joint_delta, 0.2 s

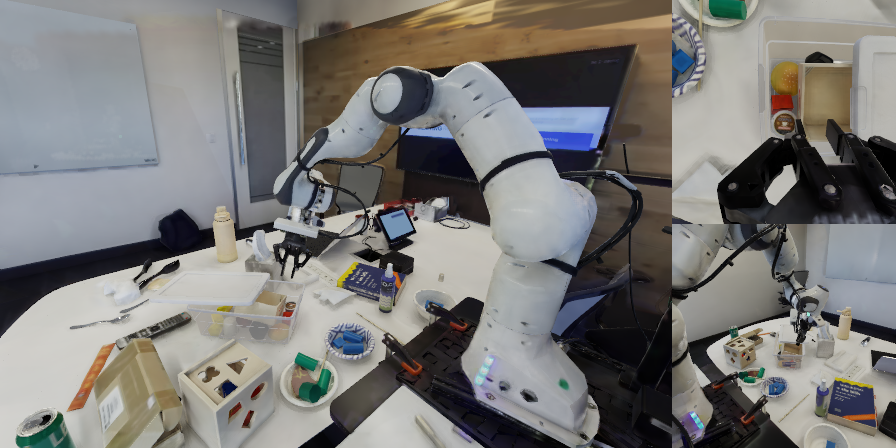R joints -1 42 3 -102 26 136 28, 626 90 173, -10 36 -93, 75 64 17, 30. Camera -94 563 658, 68 -65 -34, -68 -73 3

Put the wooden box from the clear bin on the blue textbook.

R501504500501501502501499
